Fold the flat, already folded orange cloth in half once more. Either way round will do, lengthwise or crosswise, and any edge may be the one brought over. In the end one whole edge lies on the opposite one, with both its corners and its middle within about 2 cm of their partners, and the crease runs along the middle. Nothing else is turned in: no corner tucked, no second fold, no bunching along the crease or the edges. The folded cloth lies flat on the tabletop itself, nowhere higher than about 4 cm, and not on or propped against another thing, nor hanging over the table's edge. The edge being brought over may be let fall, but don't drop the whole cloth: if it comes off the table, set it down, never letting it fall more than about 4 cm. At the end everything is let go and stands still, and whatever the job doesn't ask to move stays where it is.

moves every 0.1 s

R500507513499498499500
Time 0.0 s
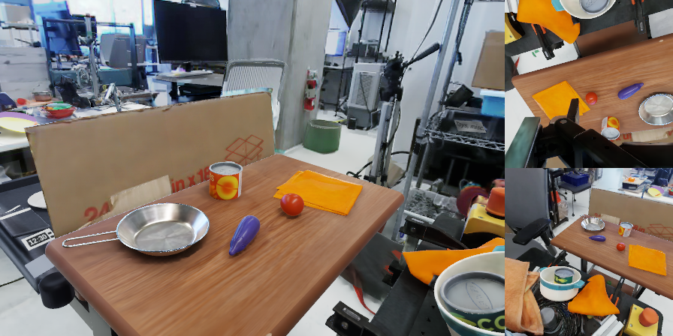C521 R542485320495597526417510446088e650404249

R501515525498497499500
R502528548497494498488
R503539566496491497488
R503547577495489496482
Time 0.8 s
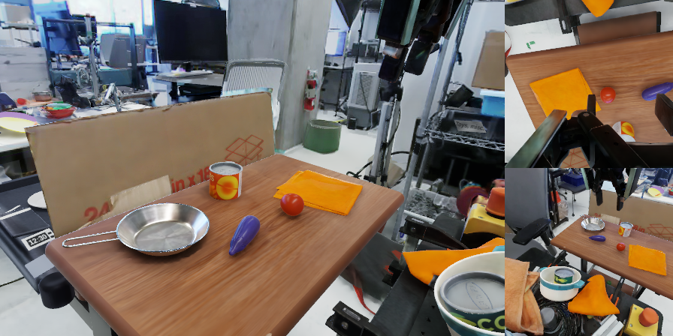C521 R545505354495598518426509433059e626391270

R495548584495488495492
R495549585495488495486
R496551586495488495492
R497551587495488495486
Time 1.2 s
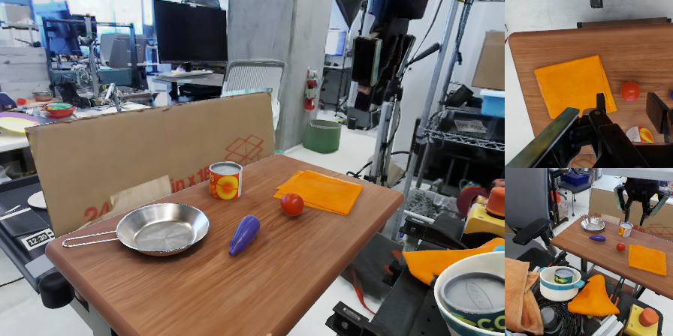C521 R546518376498599512434508425043e610389293

R497551588496488495492
R496551588496488496494
R496551588496488496500
R495546580496489497500
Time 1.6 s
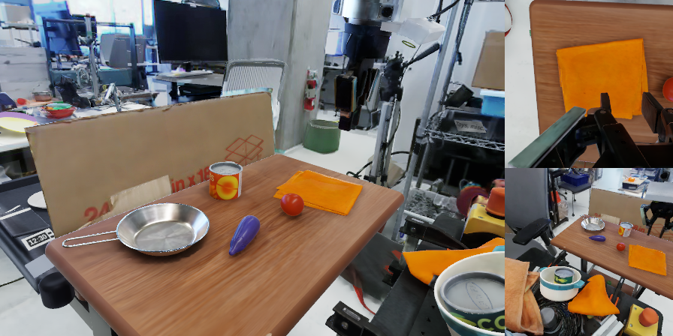C521 R547532400501600509443508418036e598397315

R495541571496490498500
R494532555496492498500
R495523542496494499500
R494512527497496499500
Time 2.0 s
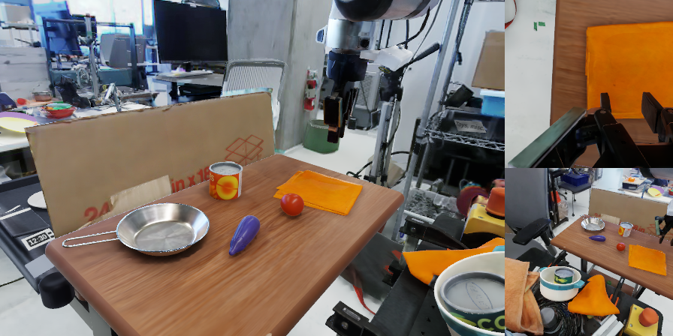C521 R547543415503600506450507414036e592406329

R495504515498498500500
R496499507
R497497503
R498497502
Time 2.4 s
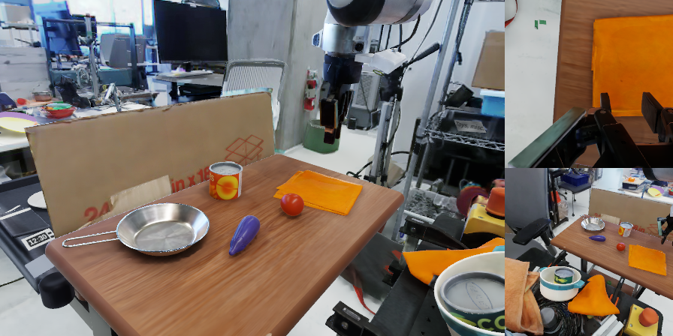C521 R546544418503600506450507414036e591409331

R498497501
R498498501
hold
hold
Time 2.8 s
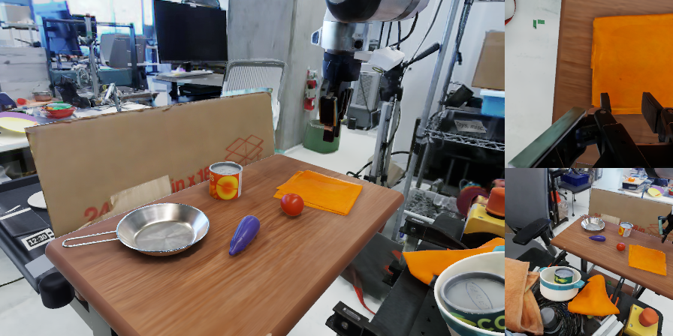C521 R545543418503600505451506413036e591409332

hold
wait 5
R506514508
R512529516500499500500
R514545519
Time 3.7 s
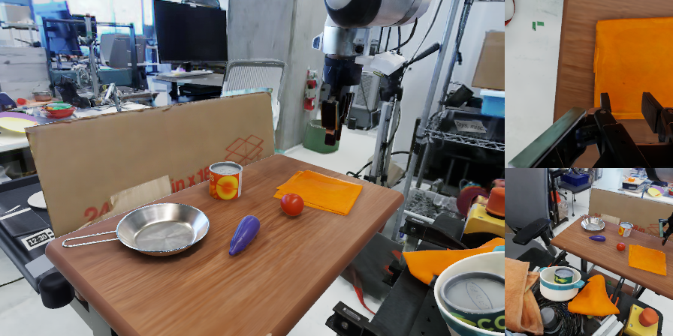C521 R547546419503600504451505413036e590411334

R512556520
R505552515
R499544510
R495530507
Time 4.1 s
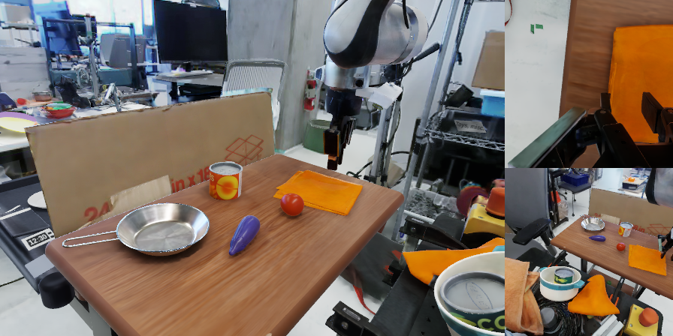C521 R551561422503600503451504413036e588419341

R495519506
R496512506
R497508505
R497507504
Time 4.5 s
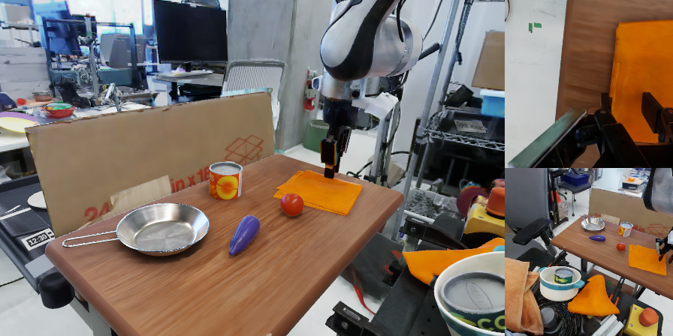C521 R550566423503600503451504413036e587422344

R498506504
R498505504
R498503503
R498502503
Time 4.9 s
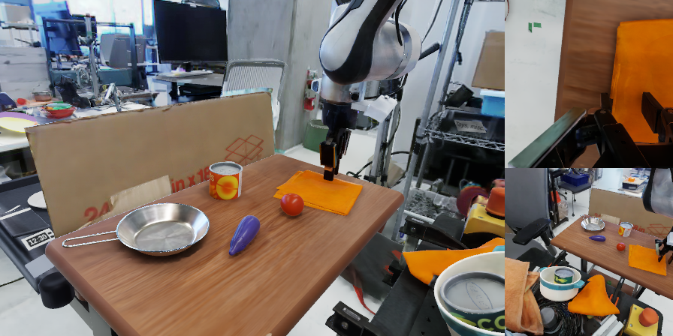C521 R550567423503600503451504413036e587423344

R498501503
R498500503
R499500502
hold
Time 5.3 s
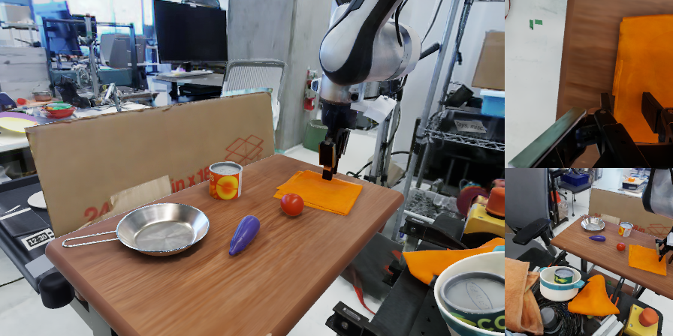C521 R550567424502600504451505413036e587423344

hold
hold
hold
hold
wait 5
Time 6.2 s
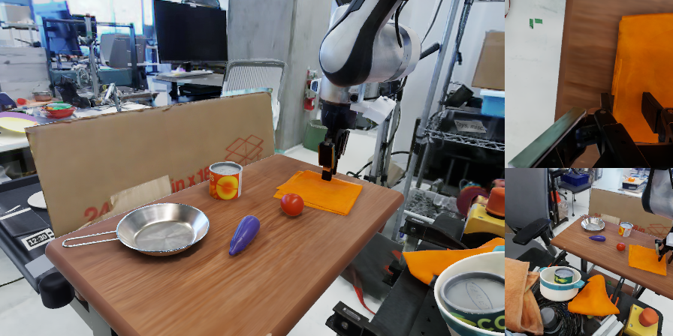C521 R549567424502600504452505413036e587423344

hold
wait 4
R500498500500500500491
R500497499500500500491
R500497499500500500467
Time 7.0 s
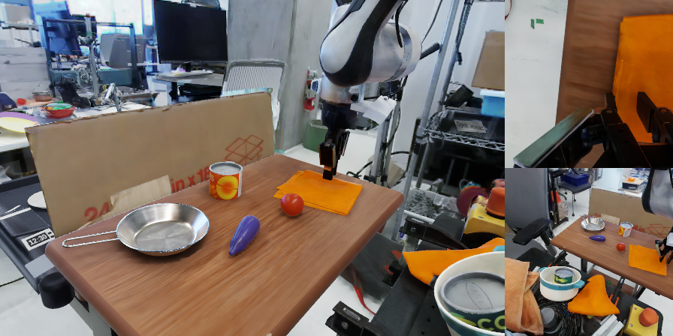C521 R550567424502600505452505413025e587423344

R500497499500500500474
R500498499500500500477
R500498499500500500486
R500498499500500500491
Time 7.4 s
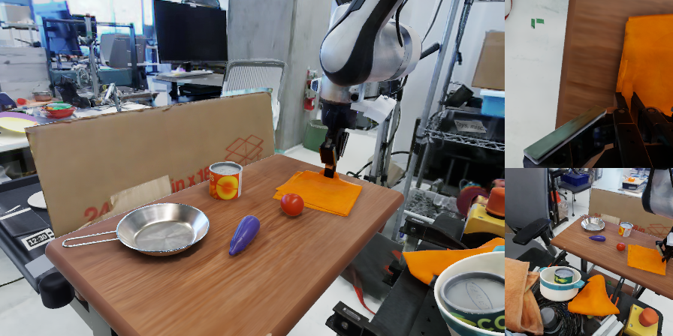C521 R550567424503600505452506412009e587423344

R500499499500500500491
R500499499500500500491
hold
hold
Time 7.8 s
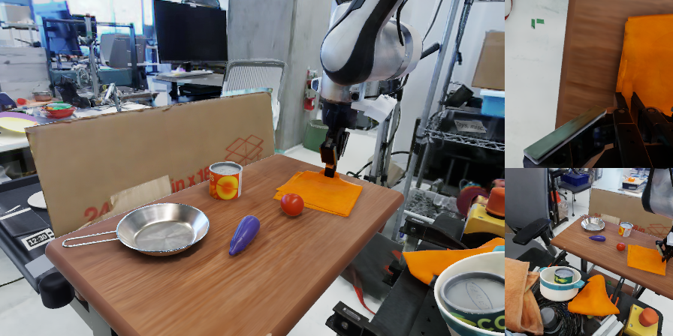C521 R550566423503600505452506412009e587422344

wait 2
R501491502
R501481503
R505465508
R509452511
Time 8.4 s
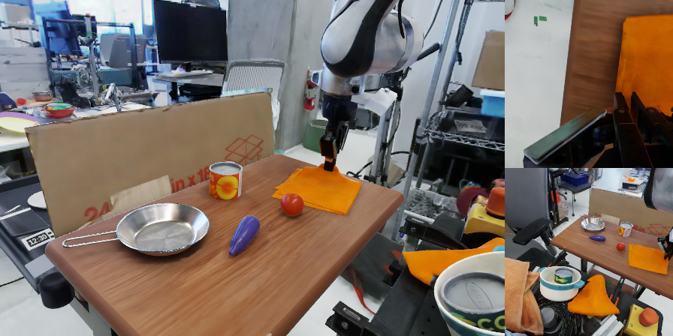C521 R549561425502600506452507413009e588420342

R512448512500500498491
R512448512501499497491
R509465507
R506482501
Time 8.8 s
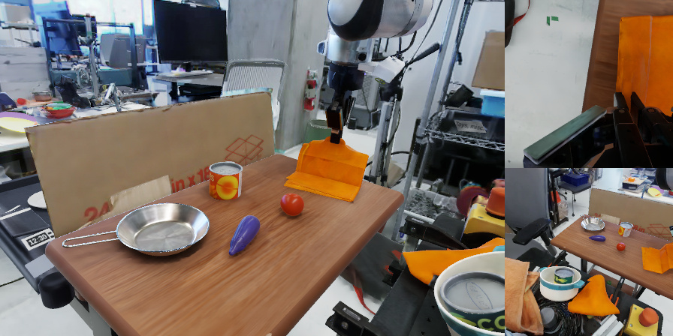C521 R551548429503600509452509413009e591414338

R504496498
R504502497
R503503498
R503502499
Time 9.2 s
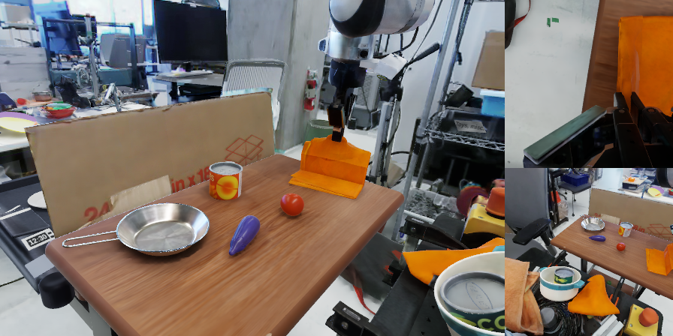C521 R552546429504600508452509413009e591413337

R502501500
hold
hold
R500500502
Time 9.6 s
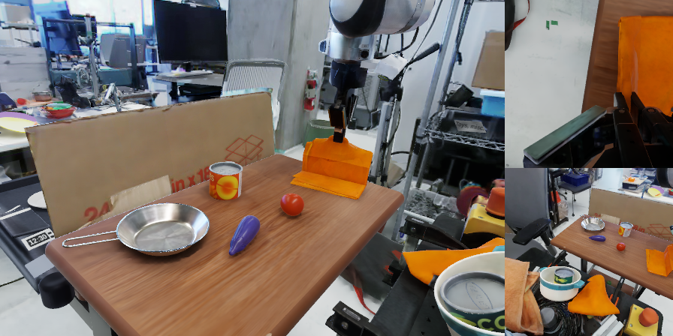C521 R553547428505600507452509413009e591413337

R499500503
R499500503
R499500503
R499501502
R499501501
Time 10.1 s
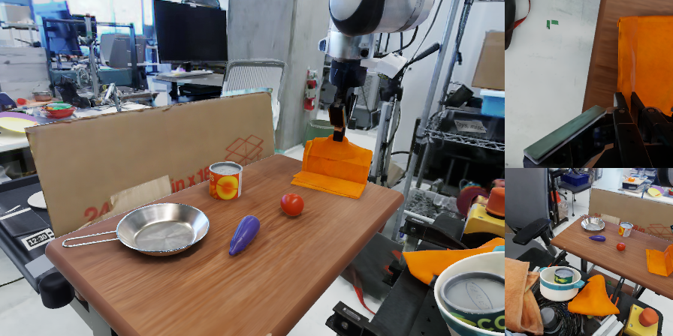C521 R553546429505600508452509412009e591413337

R500502501
R500502501
R500502501
hold
hold
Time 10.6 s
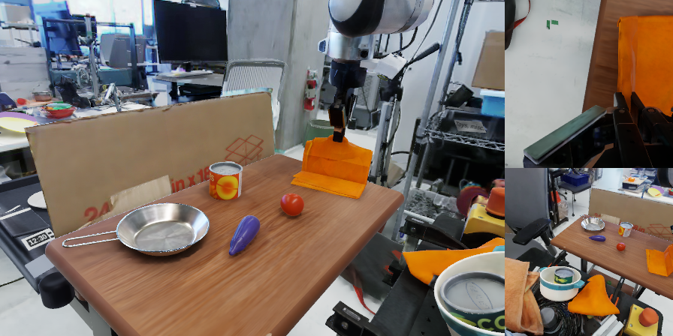C521 R553547429505600507453509412009e591413337

hold
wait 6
R496495494507500497492
R493491488514500493492
R488490478521501490492
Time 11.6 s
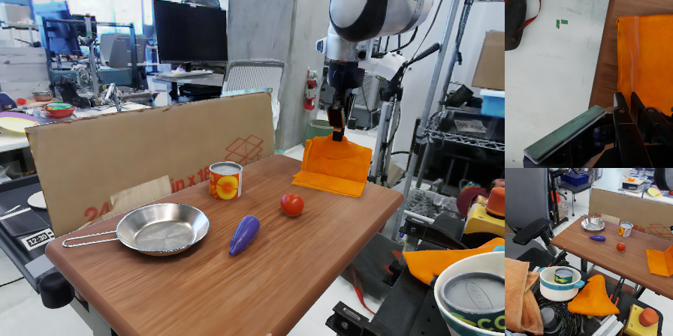C521 R552546430509598515454517413009e588413335

R483490465523502489492
R481494457524502489492
R482498454524502490492
R485505456524502491492
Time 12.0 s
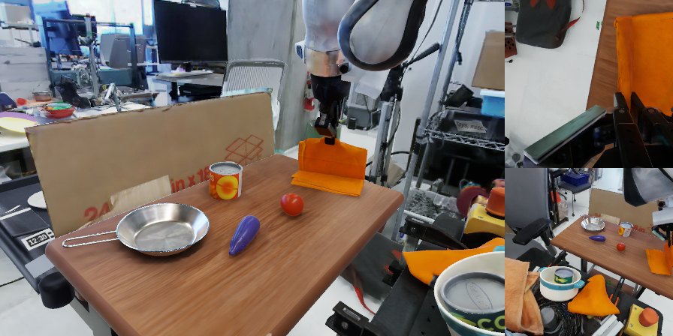C521 R546546421524589538460545420009e577411324

R486512459524502492492
R487520464523501492492
R488527470522501492492
R491531476517501494492
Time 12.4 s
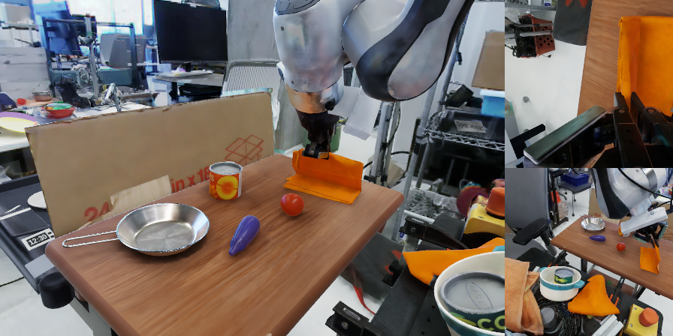C521 R541551410531576557466565432009e564414312

R493531481513502495492
R496526489509502498492
R497520495506502499492
R499511500504501500492
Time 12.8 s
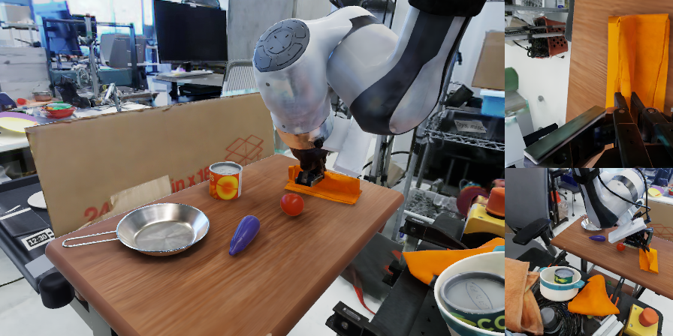C521 R540558405535570562468571438009e555421307

R500508499
R500508498
R501508497
R501508497
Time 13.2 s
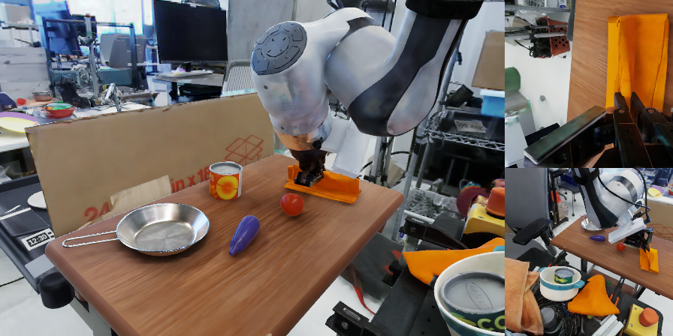C521 R539558406535569563468572438009e555422307

R501508497
R501508497
R501508497
R501508497
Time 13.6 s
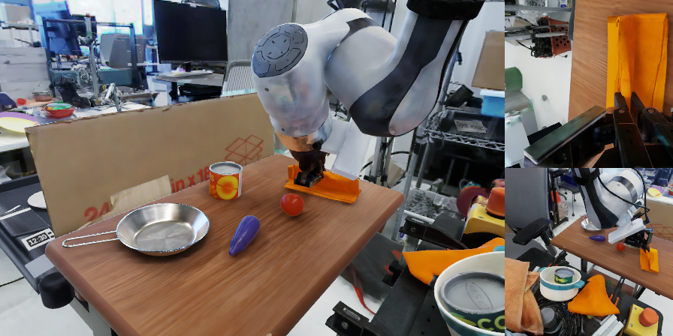C521 R539558406535569563468573439009e555422307

R501507497
R501507497
R501507497
R501507497
R499506493496500503492
R497504489493500505492
R495505486490500506492
R494506483488500507492
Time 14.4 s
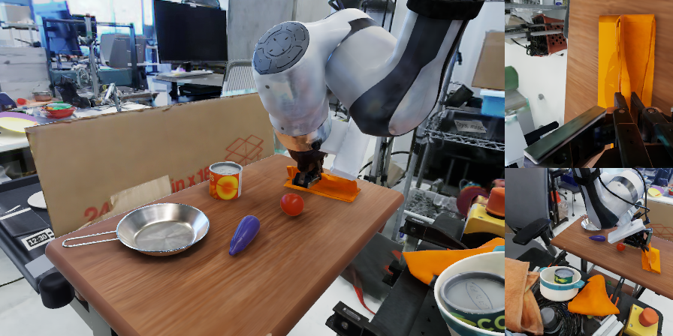C521 R538560405533571562466570437009e555422307

R497504485489501506492
R499498488492501504492
R499494490494500503492
R499493490495500502492
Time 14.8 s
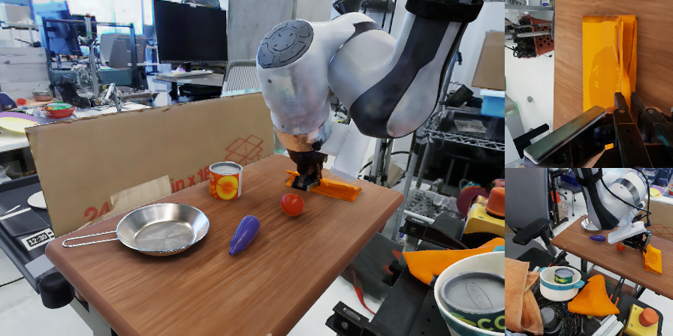C521 R538562404532575558464566434009e556422310

R499493490496500502492
R500493490496500502492
R501493491496500501492
R502494494497500501492
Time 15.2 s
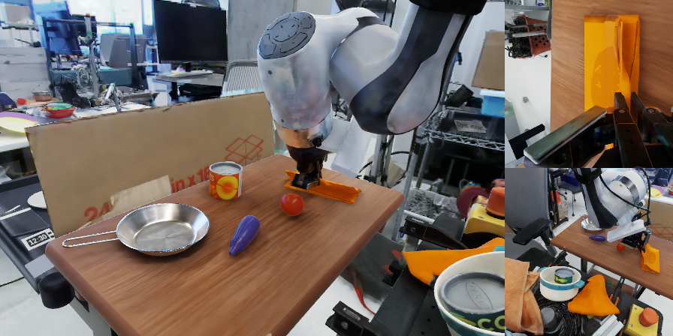C521 R537561402530577556463564433009e558420310

R502496496
R502499499
hold
R499503500
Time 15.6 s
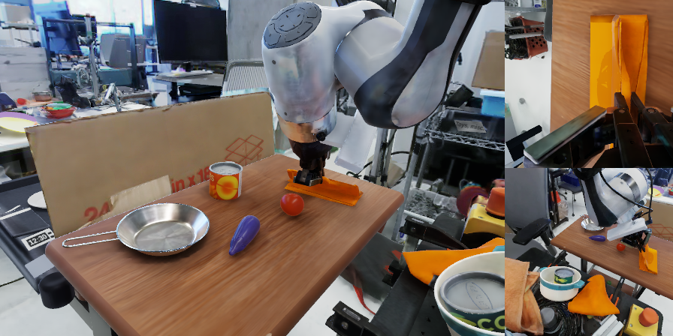C521 R538559401530578555463563432009e560418310

R499503501
R499502502
R499502503
R499502503
R499502503
R499502503
R499501503
R499501503
R499501503
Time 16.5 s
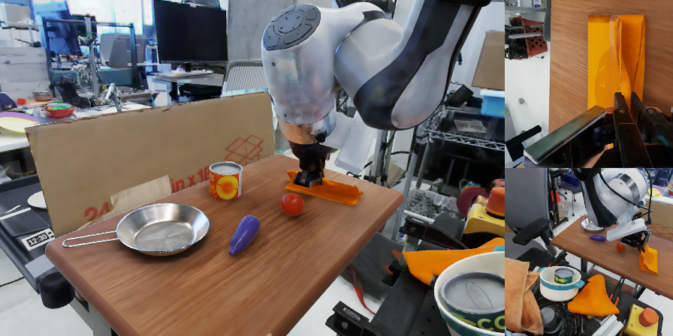C521 R538560401530578555463563431009e559418310

R499500502
hold
hold
hold
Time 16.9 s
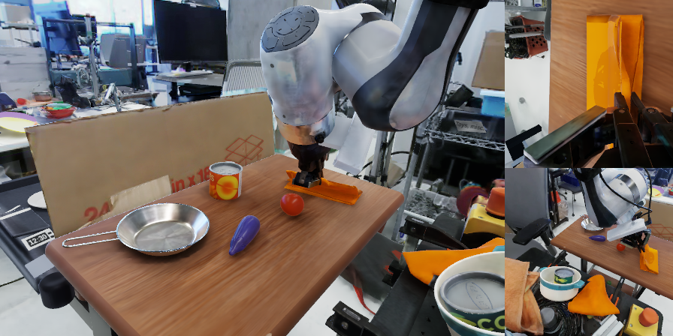C521 R538560402530578555463563432009e559418310

hold
hold
R500499500500501500517
R500500500500501500517
R500500500500500500516
